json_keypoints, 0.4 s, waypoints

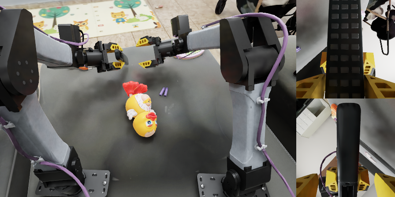R 455 61 121, 4 95 -32, -72 -19 -67, 62. L 418 136 135, 49 -81 -34, 73 16 67, 40. Camera -70 26 551, 58 0 -81, 3 -100 2
{"right": {"points": [449.5, -52.4, 158.8, 484.3, 69.1, 147.7, 425.3, 53.5, 93.4]}, "left": {"points": [359.8, 232.5, 175.4, 439.9, 140.7, 154.8, 396.5, 131.1, 115.0]}}

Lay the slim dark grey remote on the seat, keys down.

{"right": {"points": [463.9, -50.7, 166.9, 496.0, 72.1, 167.8, 440.1, 59.3, 108.3]}, "left": {"points": [376.9, 226.7, 191.2, 439.6, 126.1, 169.7, 426.3, 123.0, 155.0]}}
